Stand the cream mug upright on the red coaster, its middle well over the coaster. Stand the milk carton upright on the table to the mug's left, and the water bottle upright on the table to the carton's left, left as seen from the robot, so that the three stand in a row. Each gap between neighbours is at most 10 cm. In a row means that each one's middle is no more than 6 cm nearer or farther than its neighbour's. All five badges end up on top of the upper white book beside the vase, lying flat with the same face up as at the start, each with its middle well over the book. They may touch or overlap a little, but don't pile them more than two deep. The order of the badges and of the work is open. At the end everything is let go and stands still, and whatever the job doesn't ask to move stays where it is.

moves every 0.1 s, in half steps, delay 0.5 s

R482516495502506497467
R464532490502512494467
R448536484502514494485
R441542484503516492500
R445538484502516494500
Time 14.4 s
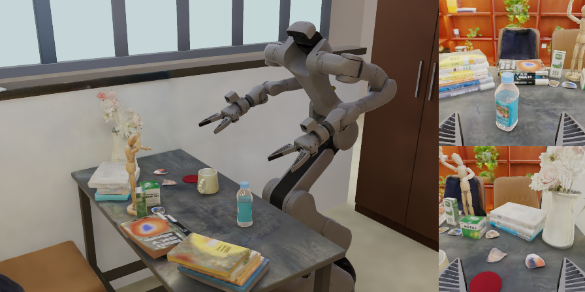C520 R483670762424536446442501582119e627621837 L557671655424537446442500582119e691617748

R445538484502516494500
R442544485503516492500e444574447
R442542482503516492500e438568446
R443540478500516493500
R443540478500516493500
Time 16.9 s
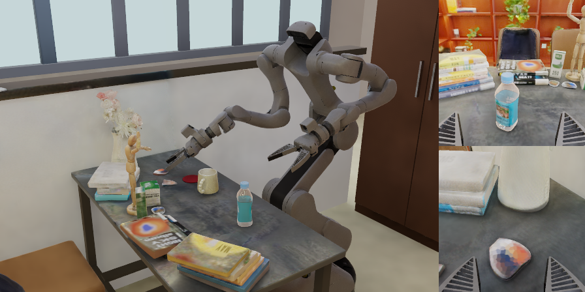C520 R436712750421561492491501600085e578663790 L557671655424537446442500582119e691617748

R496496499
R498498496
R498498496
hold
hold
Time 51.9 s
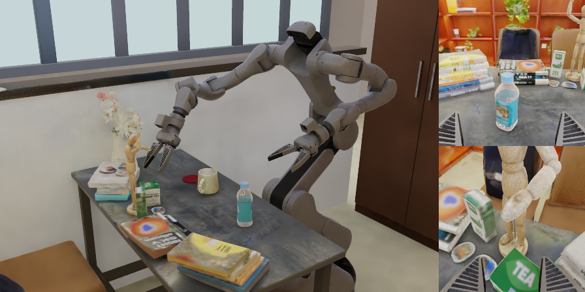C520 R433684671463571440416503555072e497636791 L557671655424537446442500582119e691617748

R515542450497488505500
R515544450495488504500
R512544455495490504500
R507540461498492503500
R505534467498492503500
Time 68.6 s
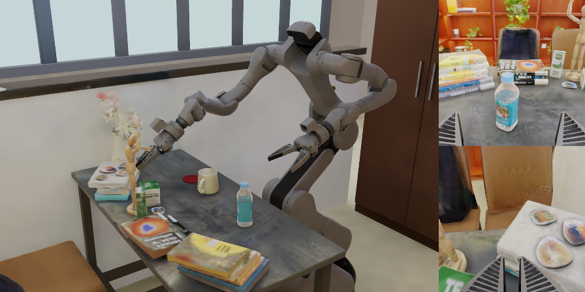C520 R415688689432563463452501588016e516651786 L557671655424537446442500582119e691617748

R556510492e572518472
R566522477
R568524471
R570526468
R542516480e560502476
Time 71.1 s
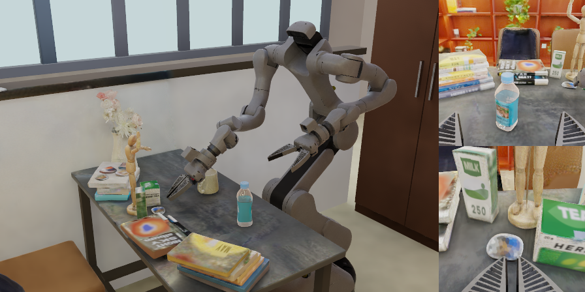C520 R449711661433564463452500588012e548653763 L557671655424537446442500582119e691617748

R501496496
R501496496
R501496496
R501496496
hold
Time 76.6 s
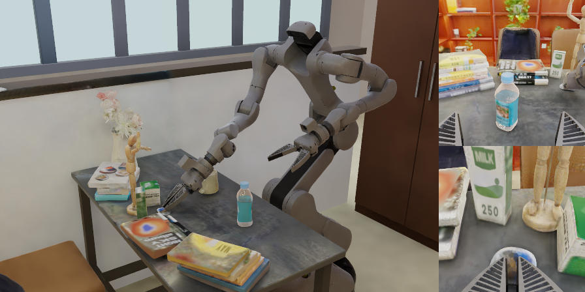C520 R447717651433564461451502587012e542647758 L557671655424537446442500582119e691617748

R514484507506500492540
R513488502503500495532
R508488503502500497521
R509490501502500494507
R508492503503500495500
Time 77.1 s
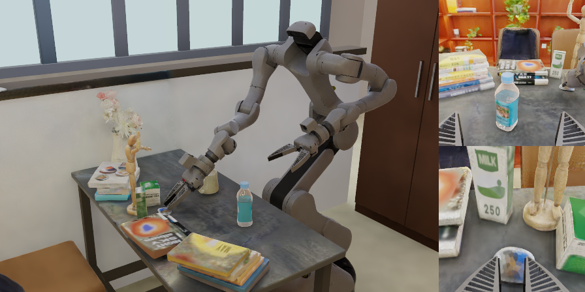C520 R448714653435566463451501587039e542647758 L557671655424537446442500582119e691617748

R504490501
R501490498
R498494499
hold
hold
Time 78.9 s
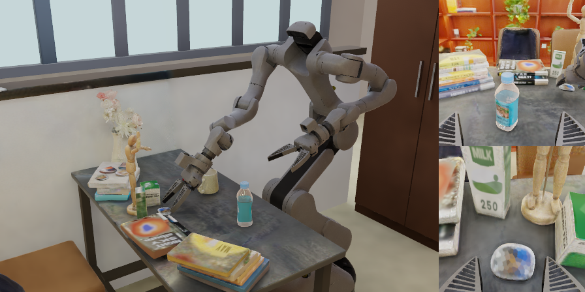C520 R449715652439573468455501589080e539640752 L557671655424537446442500582119e691617748

R494502498
R494500498
R494498498
R494496498
R496498499
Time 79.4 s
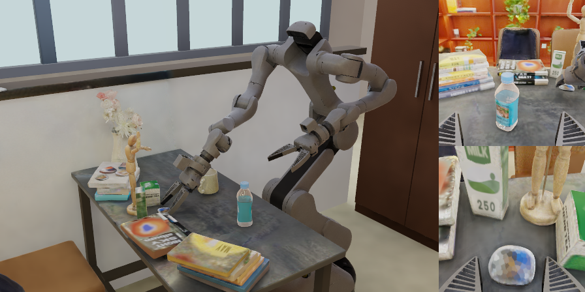C520 R447717652439573469456501590080e538638750 L557671655424537446442500582119e691617748

R496498499
R496496499
hold
hold
R498500499500502500495
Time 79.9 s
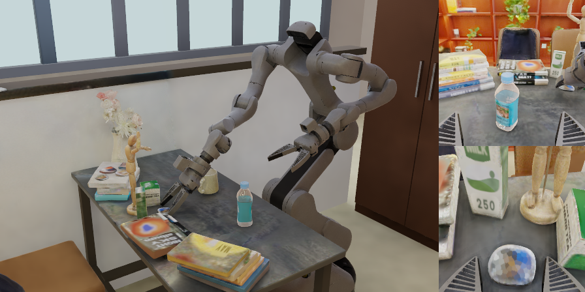C520 R446718652439573469456502590080e538638750 L557671655424537446442500582119e691617748

R498500499500502500495
R498498499500500500491
R500498500500500500491
R502500501500500500491
R501504503500500500491
R502506504500500500491
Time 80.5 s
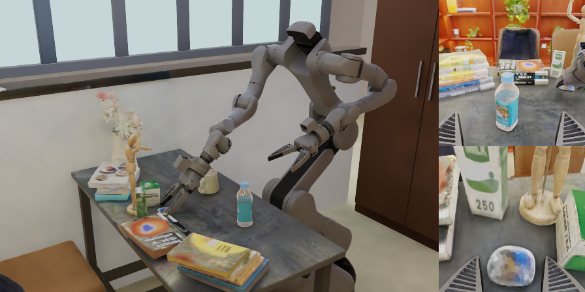C520 R446718651438572469456501590076e538637749 L557671655424537446442500582119e691617748

R501504503500500500491
R502502501500500500491
R502502501500500500491
R502502501500500500495
R500502500500500500495
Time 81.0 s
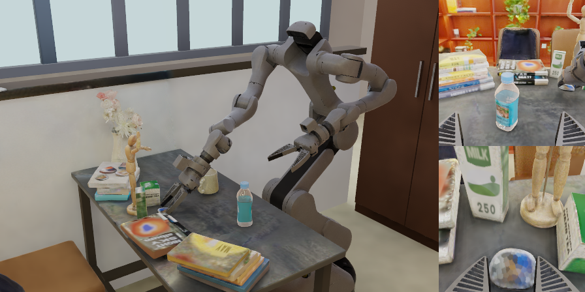C520 R446717651438572469456502590057e538637749 L557671655424537446442500582119e691617748

R500502500500500500495
R500502500500500500506
hold
hold
R503492502
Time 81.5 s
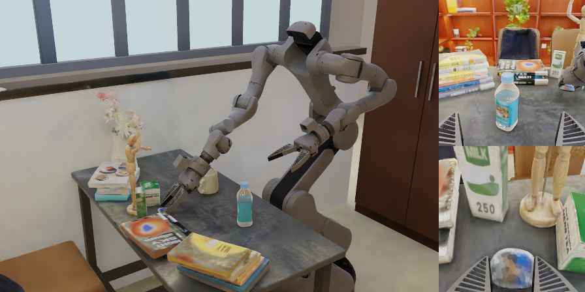C520 R446717651438572469456502590053e539638750 L557671655424537446442500582119e691617748

R508482503
R511478502
R511478502
R514480507
R520482509
R525486512
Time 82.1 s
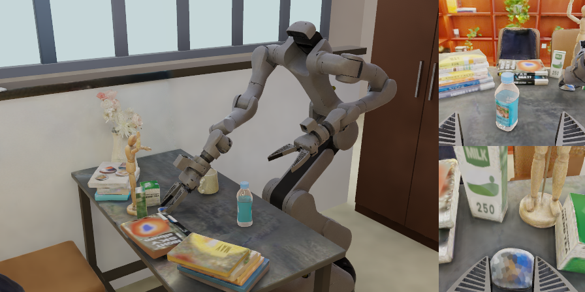C520 R446716651437572469456501590053e539638750 L557671655424537446442500582119e691617748

R525486512
R524486511
R524484511
R524480514
R523478516
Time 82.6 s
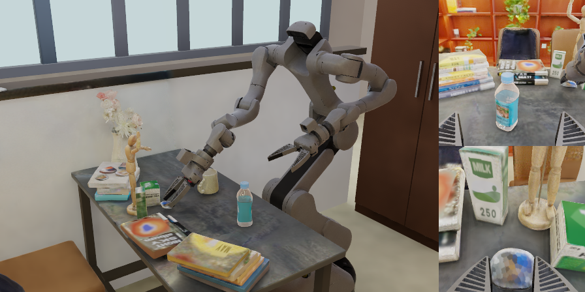C520 R449710653437571469456501590053e541642753 L557671655424537446442500582119e691617748

R523478516
R522476517
R523474516
R525474512
R516456537
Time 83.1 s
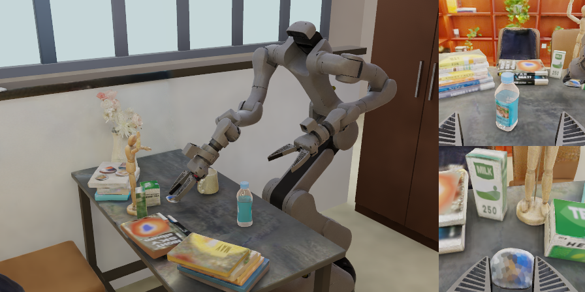C520 R454705657437571469456501590053e546646756 L557671655424537446442500582119e691617748

R504438561
R479454556
R457478541501502498500e490494493
R444484537e476494493
R438480528
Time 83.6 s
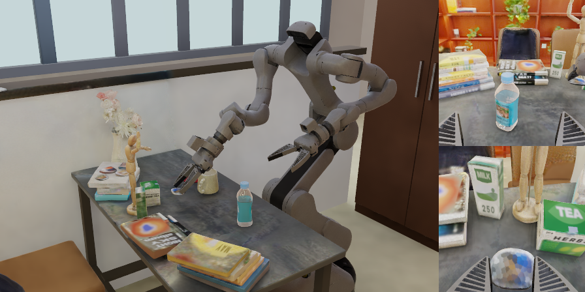C520 R459700661437572469456501590053e552647756 L557671655424537446442500582119e691617748

R430486528
R429490529
R458492515
R457492514
R444494518
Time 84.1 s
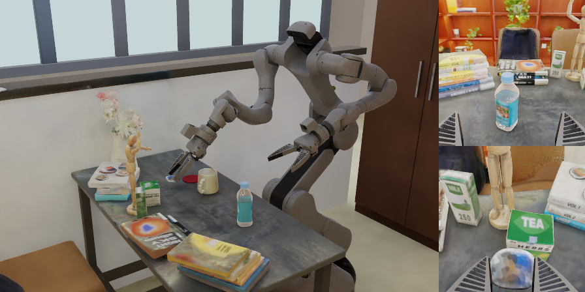C520 R450692675438573470458501591053e554647756 L557671655424537446442500582119e691617748

R430492528
R457492514
R455492513
R442494514497500501500
R426492520
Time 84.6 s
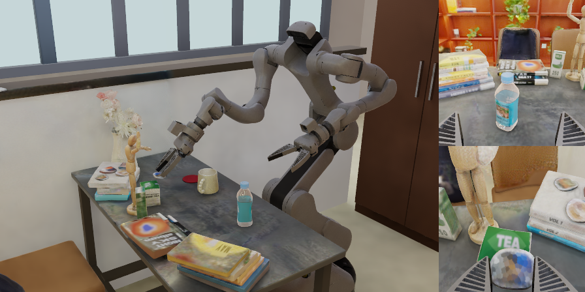C520 R437691681438572470458501591053e544647758 L557671655424537446442500582119e691617748

R453490509
R450488502
R436492498497502501500
R420488501
R419486488
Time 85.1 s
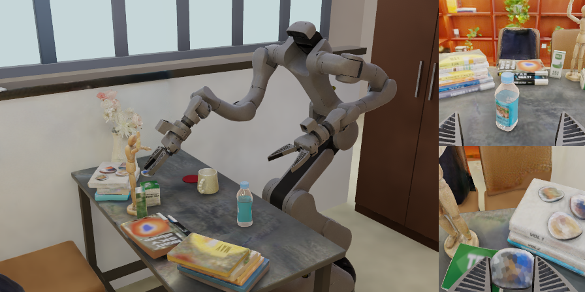C520 R423691687438573471457500590053e533646760 L557671655424537446442500582119e691617748

R423484479
R434482477
R451480483
R461490486
R465498484
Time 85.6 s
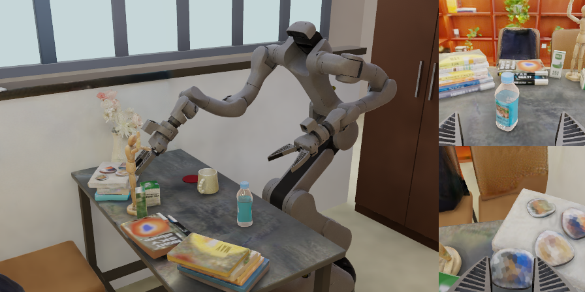C520 R409692688438573471458501591053e522641761 L557671655424537446442500582119e691617748

R469500486
R475494488
R484496492
R489500495
R492502497
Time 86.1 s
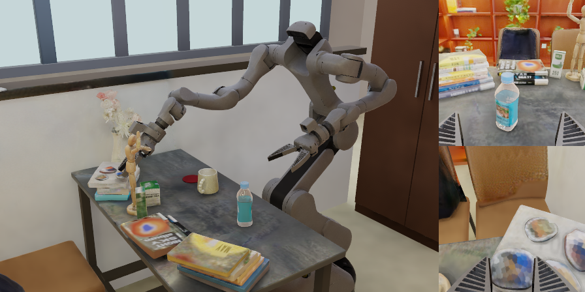C520 R397693684438573471458501591053e514631758 L557671655424537446442500582119e691617748

R492500497
R493502495
R493502495
R493500495
R495496497
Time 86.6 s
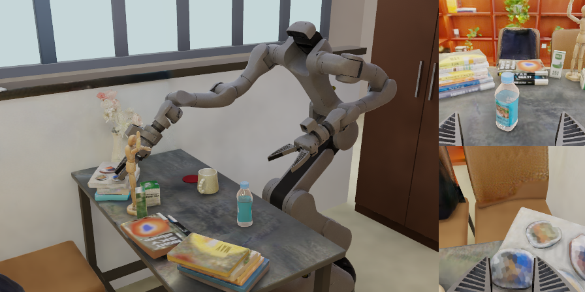C520 R394695682438573471458501591053e511627756 L557671655424537446442500582119e691617748

R497496498
R497496498
R497494498
R497496498
R497496498
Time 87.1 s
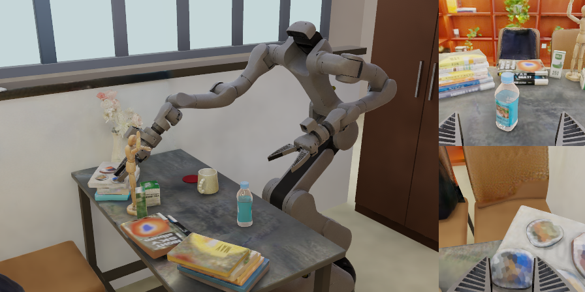C520 R394697682437572471459501591053e511627756 L557671655424537446442500582119e691617748

R497496498
R498496499
R498496499
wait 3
R500498500500500500514
R500498500500500500513
R500500500500500500509
hold
hold
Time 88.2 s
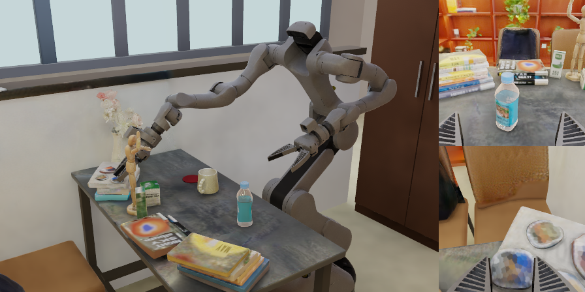C520 R393697682437572471459501591053e511627756 L557671655424537446442500582119e691617748

hold
hold
R511478505
R520456509
R547472520501496498540
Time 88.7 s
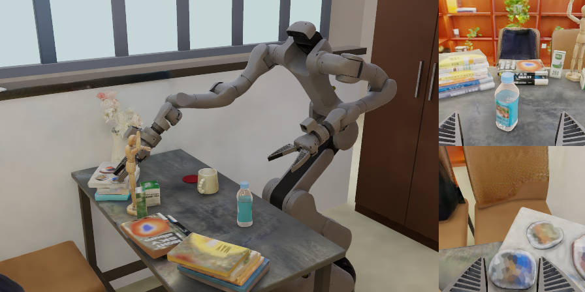C520 R393697681437572470459501591066e512627756 L557671655424537446442500582119e691617748

R566492528498494499540
R565508532498494499536
R566516535499494497518
R571514534499492497508
R574514534500492500500
R551516525
R553516522499494497500e523536537
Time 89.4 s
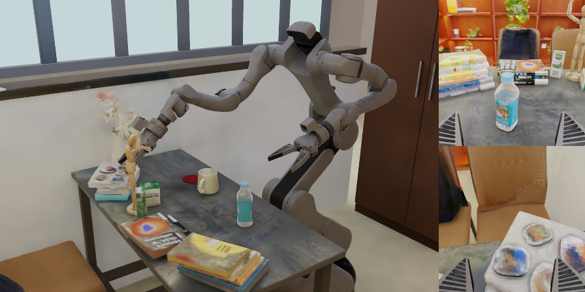C520 R401688686436570469457501590107e516636760 L557671655424537446442500582119e691617748

R566508523498492499500e530540545
R572510532501490503500
R554514520500492500500
R555514518501494498500
R567508519498492499500
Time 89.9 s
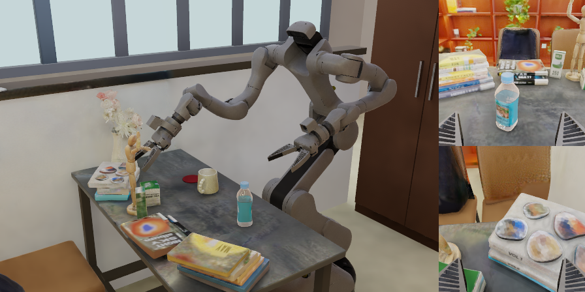C520 R415688693437570465452501588119e526649768 L557671655424537446442500582119e691617748

R576510523498490499500
R551512521500494500500
R550512519502494501500
R566508516500490500500
R577508521500490500500
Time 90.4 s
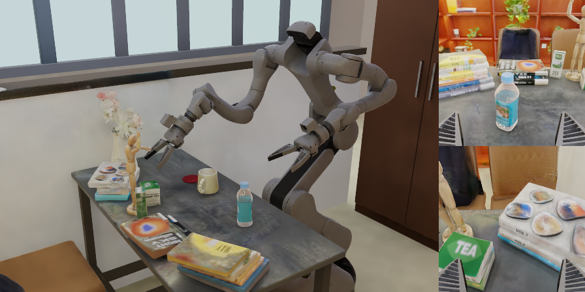C520 R429688698438568460447501585119e533656777 L557671655424537446442500582119e691617748

R552510519500494500500
R555512516500492500500
R569506516499490502500
R581508516497490501500
R557510512498492499500
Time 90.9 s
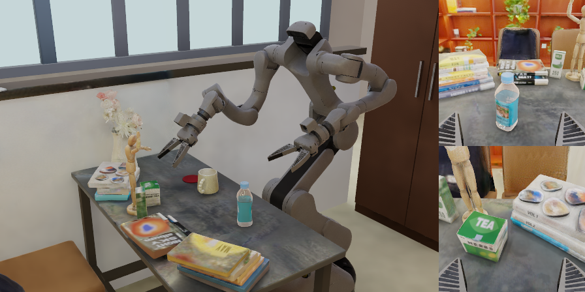C520 R443688702440567456442502581119e540662788 L557671655424537446442500582119e691617748

R557508512498492499500
R568504515498492499500
R581506516498490499500
R557506512498492499500
R556506514498494499500
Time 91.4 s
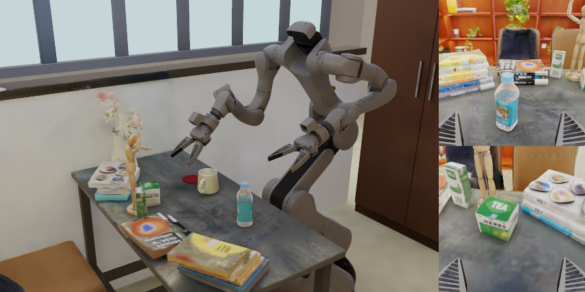C520 R456688706441565452437501578119e548666798 L557671655424537446442500582119e691617748

R566504516499492502500
R576506520499490502500
R549506517500494500500
R552508516500494500500
R565508515497492501500
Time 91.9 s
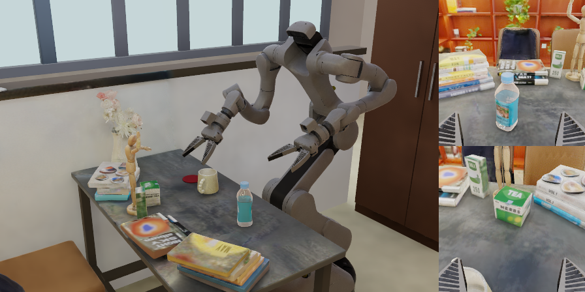C520 R470689710444564448432501574119e556667808 L557671655424537446442500582119e691617748

R577512519497488501500
R552510516500492500500
R533528501499490502500
R523540487498486503500
R524548490499484502500
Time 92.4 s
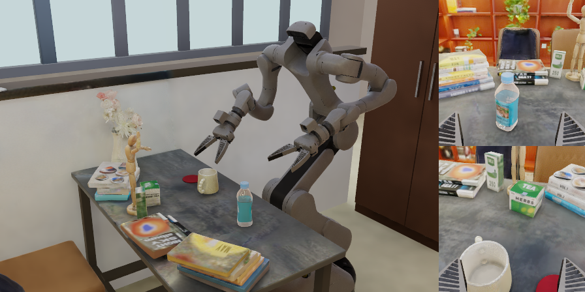C520 R485689714447562443427501569119e564665823 L557671655424537446442500582119e691617748

R516534494499490502500
R502526494
R493520493500496500500
R488514489
R487510491
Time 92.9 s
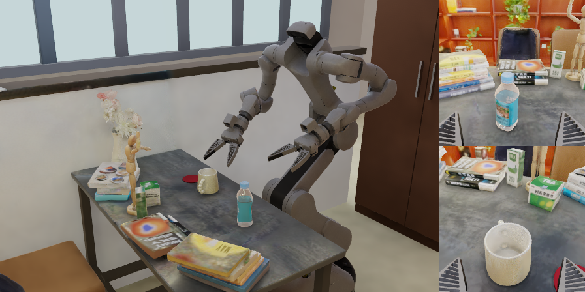C520 R496694713452560436421501561119e565660840 L557671655424537446442500582119e691617748

R491508492
R493506493500498500500
R493506493
R493506493
R493508493497498501500
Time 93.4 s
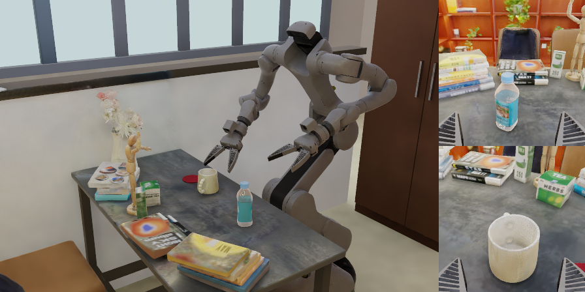C520 R496700712454559434418501557119e561658844 L557671655424537446442500582119e691617748

R495504494
hold
hold
hold
hold
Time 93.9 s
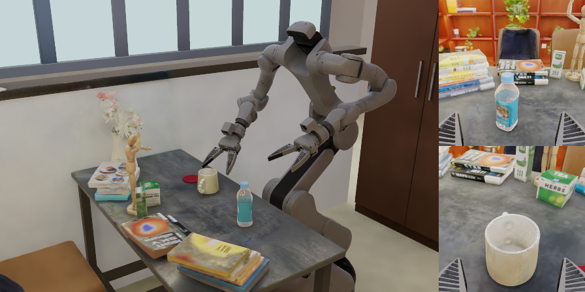C520 R494701710455560434417500556119e560658843 L557671655424537446442500582119e691617748

R495518489
R489534478
R485518483
R484510482
R484514477
R484514477
R487506484
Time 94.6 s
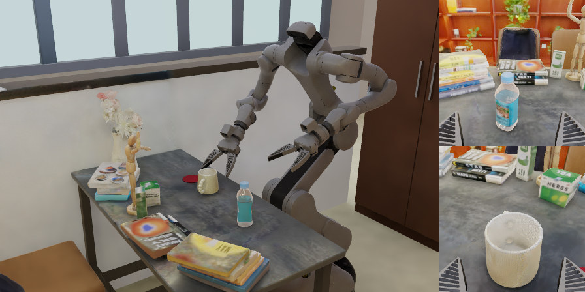C520 R493705708456559433417501556119e559658843 L557671655424537446442500582119e691617748

R487504487
R490504486
R490502486
R491502489
R491502489
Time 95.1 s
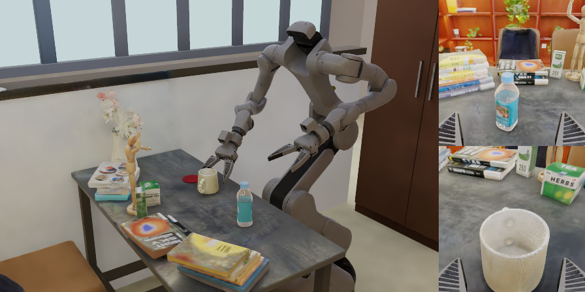C520 R490710704455559433417501556119e557660839 L557671655424537446442500582119e691617748

R492502490
R492500490
R494500491
R496498492500500500495
R496496495500500500495
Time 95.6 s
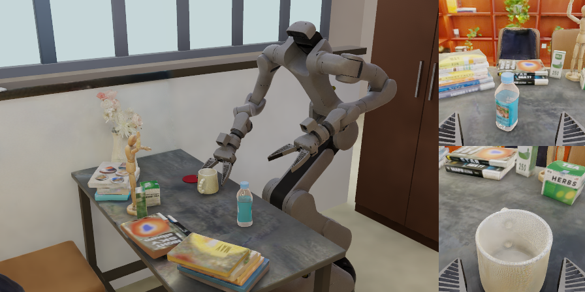C520 R489712702455559433417501556119e556661836 L557671655424537446442500582119e691617748

R498498499500500500489
R500500500501500498489
R500500500501500498489
R500498500500500500489
R500498500500500500489
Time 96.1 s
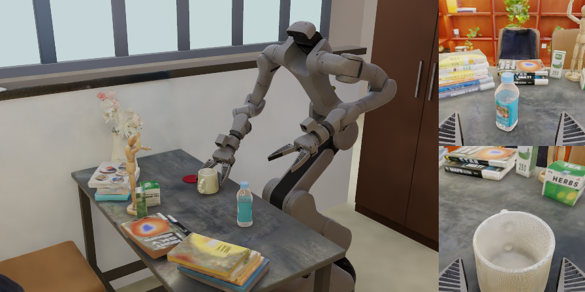C520 R487712700455559433417501556117e555662835 L557671655424537446442500582119e691617748

R500498500500500500489
R501498498500500500489
R500500500500500500495
R500500500500500500495
R501500498500500500495
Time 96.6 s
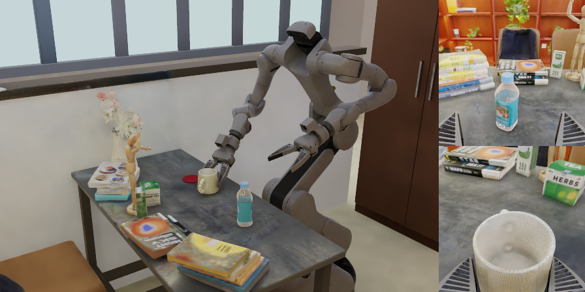C520 R487712700455559433417501556092e555662834 L557671655424537446442500582119e691617748

R501500498500500500505
hold
hold
R501478506
R500456510
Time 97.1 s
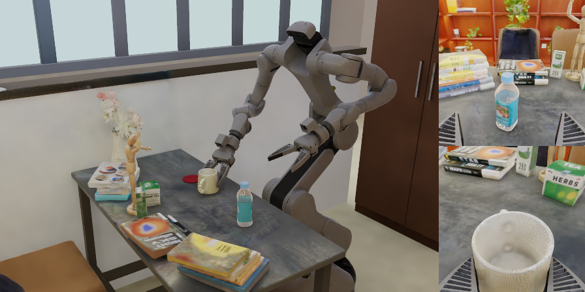C520 R487712700455559433417501556090e555662834 L557671655424537446442500582119e691617748

R483458532499504502500
R472476551500506500500
R480492544
R481502543501504498500
R468506553501506498500
R462504559500508500500
R466504557498508499500
R468504553498506499500
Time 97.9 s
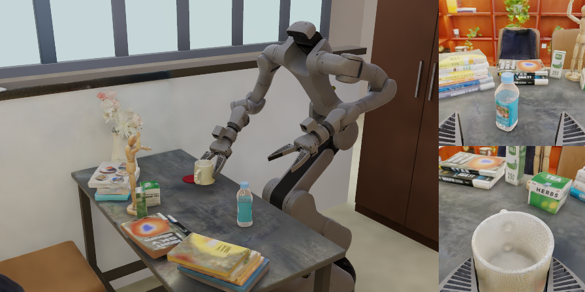C520 R483704707453558434419500558090e555660838 L557671655424537446442500582119e691617748

R472506549500506500500
R483508532e514492515
R489514524
R483516525500504500500
R481516524
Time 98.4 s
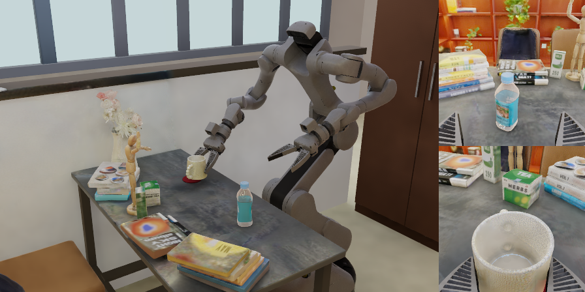C520 R473704720449558437422501563090e556657845 L557671655424537446442500582119e691617748

R486510517
R489510512
R493512507
R495512504
R498512503
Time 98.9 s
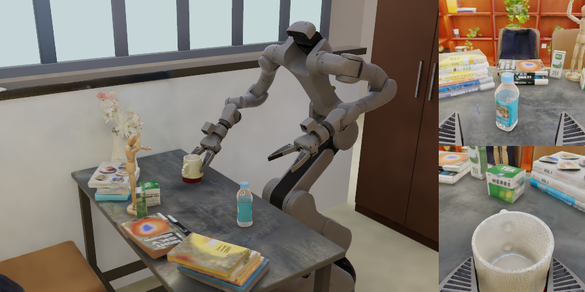C520 R469706727448559438424501565090e558654849 L557671655424537446442500582119e691617748

R498510503
R498512503
R498510503
R498506503
hold
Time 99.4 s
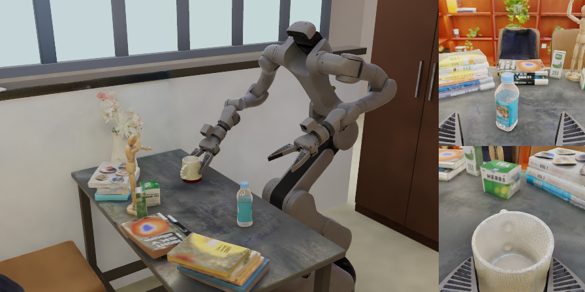C520 R468709729447559439425501566090e559654850 L557671655424537446442500582119e691617748

hold
hold
R497500501500500500531
R500500500500500500531
R500500500500500500518
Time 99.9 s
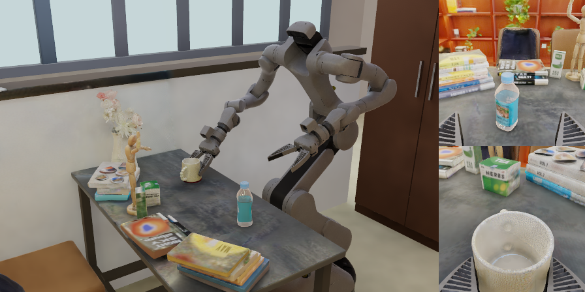C520 R467711729447559439425501566090e559654850 L557671655424537446442500582119e691617748

hold
hold
hold
hold
R511484515 L475504498501502498464
